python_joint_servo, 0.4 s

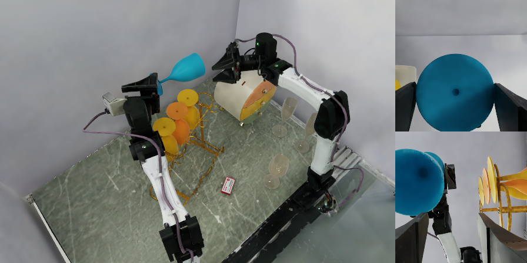R joints -4 104 96 0 -58 87, 477 -181 400, 60 80 -6, -9 -1 -100, 47. L joints -19 111 118 -10 17 -87, 520 50 460, 82 -57 -4, 1 -5 100, 75. Camera -65 369 1153, 43 -37 -82, -65 -76 0
right.servo_j([-0.075, 1.808, 1.671, 0.001, -1.008, 1.520])
right.gripper.move(0.047)
left.servo_j([-0.332, 1.937, 2.057, -0.175, 0.295, -1.511])
left.gripper.move(0.075)

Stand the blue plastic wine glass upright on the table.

right.servo_j([-0.062, 1.831, 1.718, 0.113, -1.009, 1.602])
left.servo_j([-0.340, 1.922, 2.050, -0.163, 0.301, -1.566])
left.gripper.move(0.060)
